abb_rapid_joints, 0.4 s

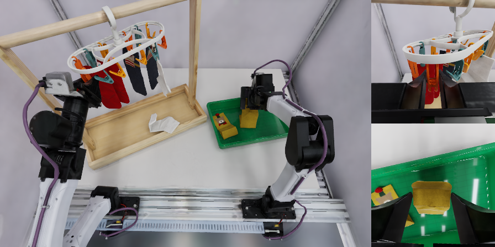R joints 4 105 72 -18 4 3, 454 -283 84, 64 -2 -77, -1 -100 2, 76. L joints -3 39 53 2 0 0, 281 293 444, 96 -5 28, -6 -100 1, 19. Camera -121 8 864, 51 2 -86, 2 -100 -1
T_ROB_R: MoveAbsJ [3.9,105.2,71.5,-17.6,4.0,2.7], vmax, fine, tool0;
T_ROB_R: g_MoveTo 75.9;
T_ROB_L: MoveAbsJ [-3.4,39.3,53.0,1.9,0.4,-0.4], vmax, fine, tool0;
T_ROB_L: g_MoveTo 18.5;

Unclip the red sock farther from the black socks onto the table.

T_ROB_R: MoveAbsJ [3.9,97.5,70.6,-10.6,3.8,2.2], vmax, fine, tool0;
T_ROB_R: g_MoveTo 70.9;
T_ROB_L: MoveAbsJ [-27.2,39.1,52.8,3.3,-29.3,9.3], vmax, fine, tool0;
T_ROB_L: g_MoveTo 12.5;
